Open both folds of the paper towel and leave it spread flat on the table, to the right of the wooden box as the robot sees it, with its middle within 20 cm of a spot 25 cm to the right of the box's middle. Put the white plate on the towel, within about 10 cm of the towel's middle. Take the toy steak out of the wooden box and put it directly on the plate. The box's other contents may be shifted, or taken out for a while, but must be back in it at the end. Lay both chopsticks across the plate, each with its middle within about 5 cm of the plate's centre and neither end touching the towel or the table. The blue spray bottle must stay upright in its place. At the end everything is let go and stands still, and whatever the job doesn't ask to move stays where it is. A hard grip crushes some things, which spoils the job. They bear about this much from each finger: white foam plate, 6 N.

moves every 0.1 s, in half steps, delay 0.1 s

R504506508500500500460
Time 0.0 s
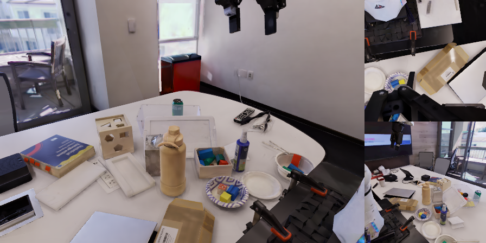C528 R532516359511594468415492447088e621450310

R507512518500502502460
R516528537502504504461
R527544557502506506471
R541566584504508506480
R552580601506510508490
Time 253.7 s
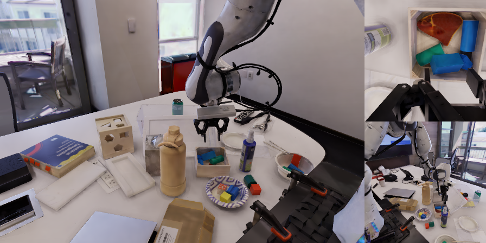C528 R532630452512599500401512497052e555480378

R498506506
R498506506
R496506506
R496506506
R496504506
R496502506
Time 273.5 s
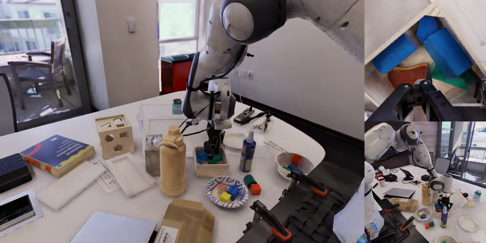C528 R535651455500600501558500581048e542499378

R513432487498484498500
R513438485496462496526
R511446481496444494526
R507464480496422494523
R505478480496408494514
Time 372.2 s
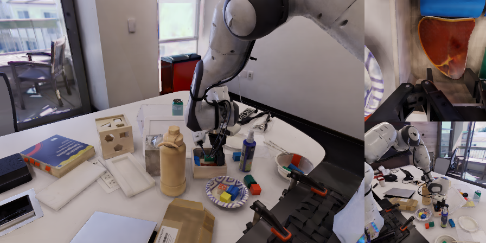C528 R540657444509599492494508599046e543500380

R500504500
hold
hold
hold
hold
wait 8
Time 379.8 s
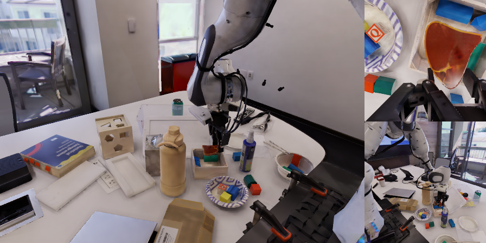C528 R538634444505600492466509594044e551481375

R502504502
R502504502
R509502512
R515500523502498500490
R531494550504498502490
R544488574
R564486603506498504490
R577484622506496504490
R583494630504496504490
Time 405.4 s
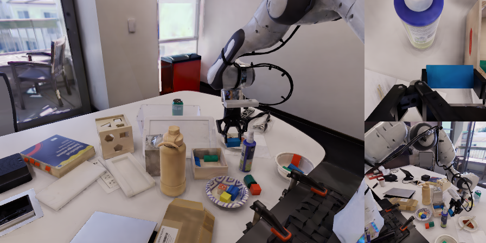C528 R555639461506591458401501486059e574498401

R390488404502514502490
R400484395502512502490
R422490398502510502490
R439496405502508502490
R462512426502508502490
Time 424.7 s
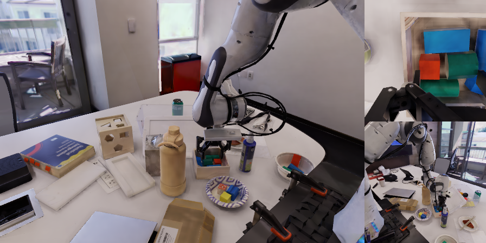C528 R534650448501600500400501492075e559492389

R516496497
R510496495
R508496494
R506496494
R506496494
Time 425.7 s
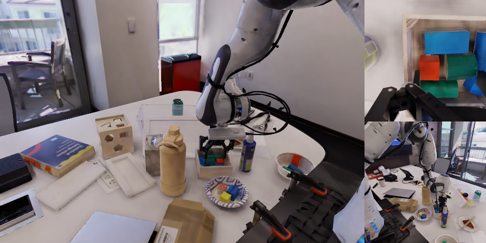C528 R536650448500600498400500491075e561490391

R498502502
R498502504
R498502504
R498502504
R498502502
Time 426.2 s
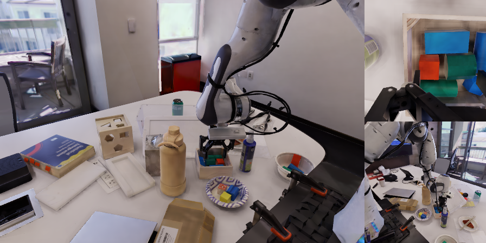C528 R536649448500600499401500490075e562490391

R498502502
hold
R498498500
R496492500
R496472500
R496450500
R504412498
R516382493
R539356488
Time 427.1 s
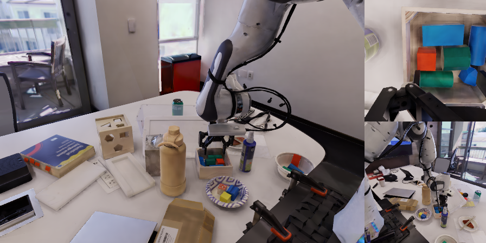C528 R536644450499600501401499490075e563486388

R559340483
R581342477496500496480
R597350473496500498480
R612380470496500498482
R622408469496498500492
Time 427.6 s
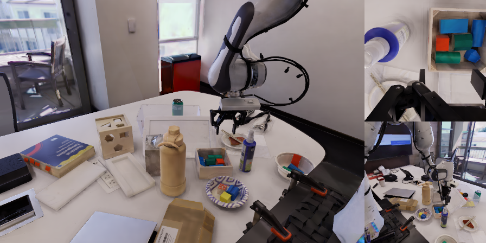C528 R547619451500600502400500491059e572468378

R621446471
R613472474
R585488479
R559494487
R530494494
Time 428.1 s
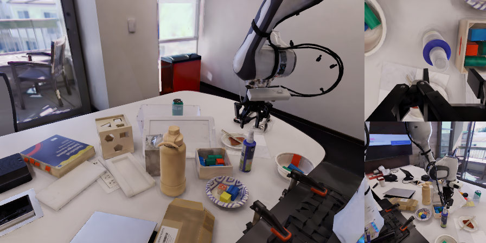C528 R568611447500600500400500491055e583459372

R510492501
R502490504
R500490506
R500490506
R500490506
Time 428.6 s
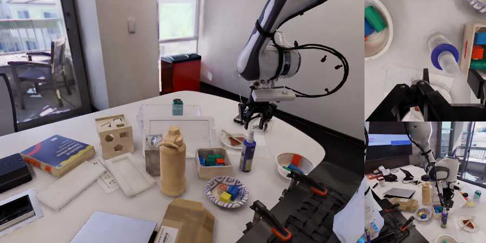C528 R570611446500600499400500490055e584459372

R500492506
R500494504
hold
hold
hold
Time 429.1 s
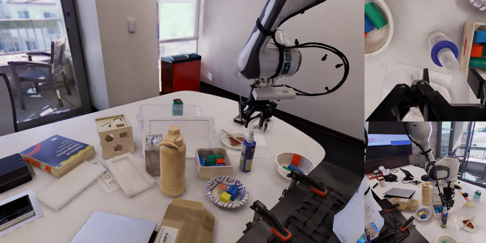C528 R570610447500600500401500489055e585458371

hold
hold
hold
hold
R496504496
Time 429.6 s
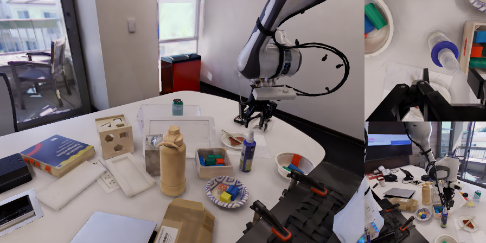C528 R570610447500600500401500490055e585459371

R494508492
R489524489
R485538487
R485556491
R490572497
R494576502
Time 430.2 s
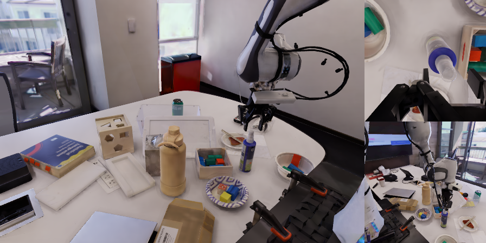C528 R569613444499600500401499490055e584460372

R496574506
R497558510
R495544516
R493528518
R493520518
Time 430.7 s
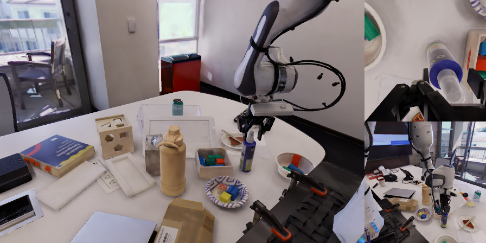C528 R569622442500600499401500490055e581464378

R493516516500500500465
R493514516500500500465
R493514514500500500468
R493514514500500500478
R493514512500500500487
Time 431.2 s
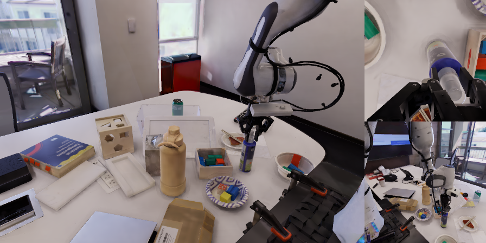C528 R569623443500600500401500490030e581465379

R494512508500500500494
R496512502498500500494
R498512498498500500494
R500512496
R500514492
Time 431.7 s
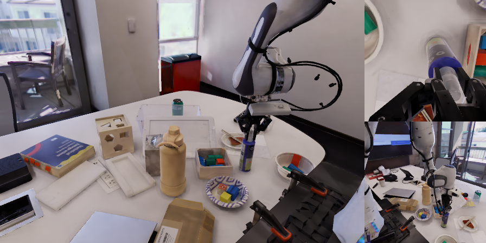C528 R569623446499600501401499490026e581466380

R500514492
R500514492
R500514492
R500514492
R500514492
R499514490
R499514490
R499514490
R499514490
R499514490
R499514490
R499514490
R499514490
R499514490
R499514490
R499510490
R499508490
R497502488500500498490
R497496488504500498490
R493492484506500500490
R487490483508500500490
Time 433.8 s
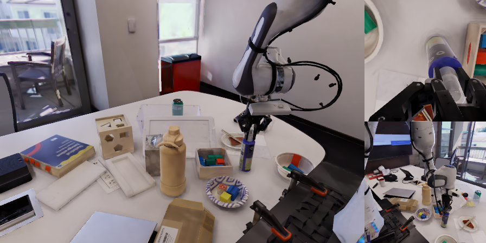C528 R568623446499600501401499490026e581466380

R481490481508500500490
R473490479
R469490478
R467488478
R473488481
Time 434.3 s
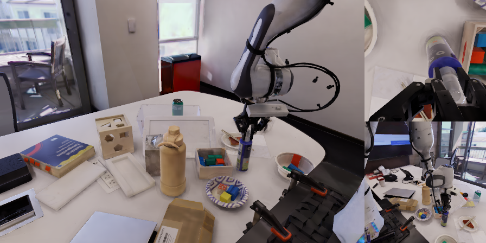C528 R565623446499600504401500488026e580466379

R481488483
R489488487
R495488488
R497488488
R497488488
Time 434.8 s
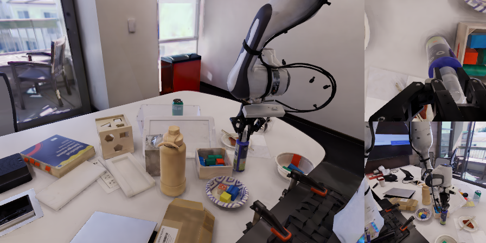C528 R562623445499600504401499488026e578466379

R497488488
R499488490
R501488490
R504488492
R504488494
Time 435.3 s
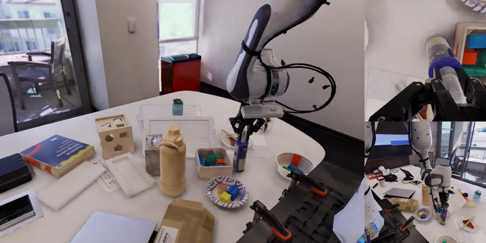C528 R561623444500600505401500490026e577465378

R504488500
R502490504
R500492504
R500496502
hold
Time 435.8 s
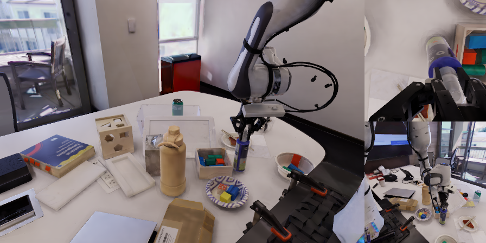C528 R562621443499600505400500490026e578464377

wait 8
R502504502
R504506502
R506510502
R508514502
R506514502
R504514502
R500512502
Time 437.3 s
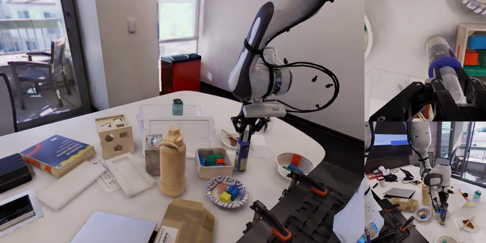C528 R563622443500600505400500491026e578464377

R498510504
R498508504500498500533
R498508506502498500533
R498506506502498500531
R498506506502498500522
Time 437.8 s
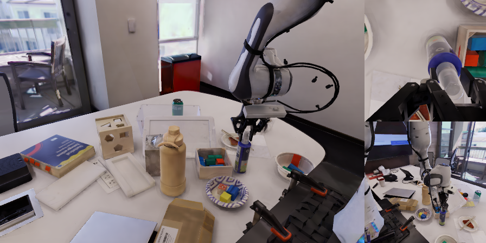C528 R563622443500600505400500490041e578465377

R500508504500500500513
R500508504
R500506504
R500502504
hold
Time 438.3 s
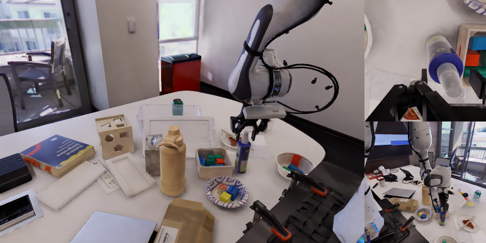C528 R563623443500600505400500490058e578465378

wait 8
R500494498
R500490498
R500472498
R500454498
R504422496
R507398490
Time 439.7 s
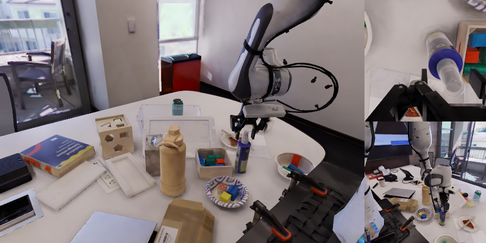C528 R563621445499600506400500490058e579464377

R519372481
R530358470
R548346459498502500530
R561342452498504500530
R563352448498504502527
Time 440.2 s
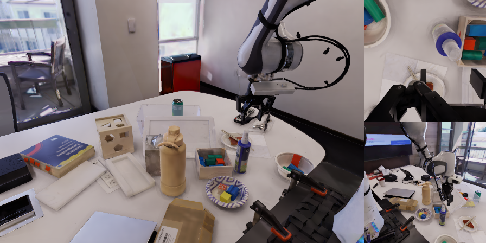C528 R568601447500600506401501488065e587454363

R561364448498504502518
R545396451498504502509
R534424458
R518458465
R510480471
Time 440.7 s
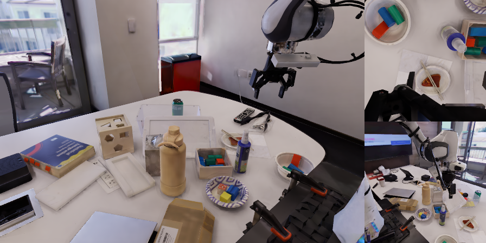C528 R578579443499600506401500488088e601447346

R505494478498506498500
R505498482496506498500
R505498484498506498500
R503498486
R503496488
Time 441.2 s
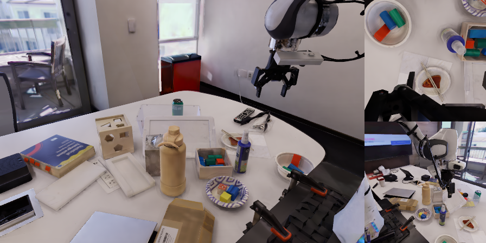C528 R578578441499600506401500489088e602446343

R501496490
R500496492
R498496496
hold
hold
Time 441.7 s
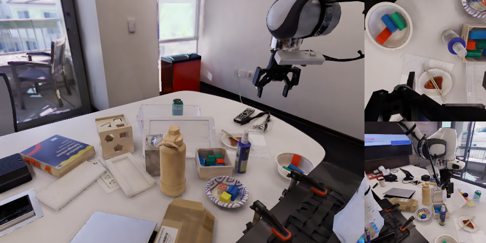C528 R579578440500600505400500491088e603446342

hold
hold
hold
hold
hold
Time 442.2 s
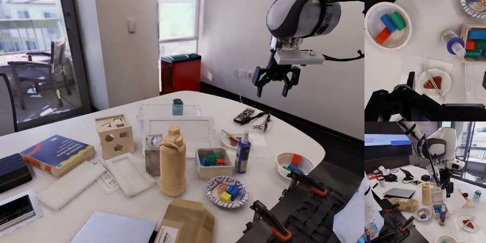C528 R578578440500600505400500490088e604446342

hold
hold
hold
hold
hold
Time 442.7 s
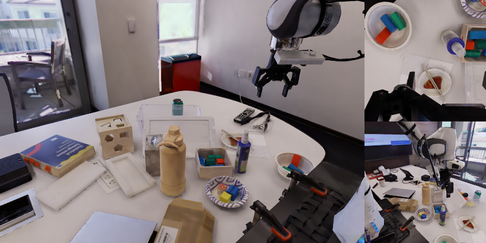C528 R578578440500600505400500490088e604446342

hold
hold
hold
hold
hold
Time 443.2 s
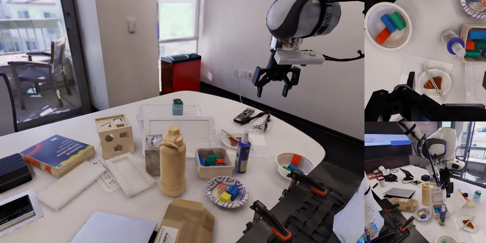C528 R578578440500600505400500490088e604446342

done
